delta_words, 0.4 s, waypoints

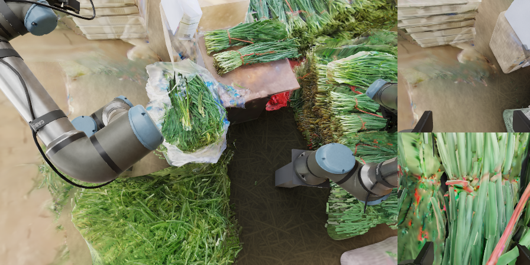R 870 1075 417, 0 100 0, -1 0 100, 87. L -450 669 664, 3 88 47, 100 1 -8, 87. Camera 1099, 1 95 32, 100 -1 0

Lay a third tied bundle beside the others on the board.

R left 1 down 31 tipaway 0 open 1 L open 1
